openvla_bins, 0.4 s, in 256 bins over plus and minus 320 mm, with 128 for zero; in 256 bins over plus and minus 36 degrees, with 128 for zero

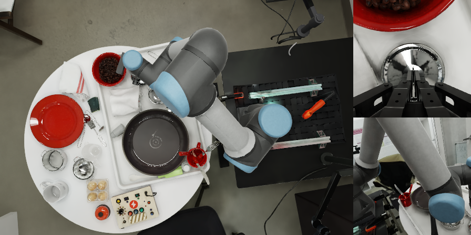R -171 -204 1341, -2 5 100, 30 -95 5, 3. Camera 1371, 1 -5 -100

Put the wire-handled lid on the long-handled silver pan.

130 128 120 128 128 128 0
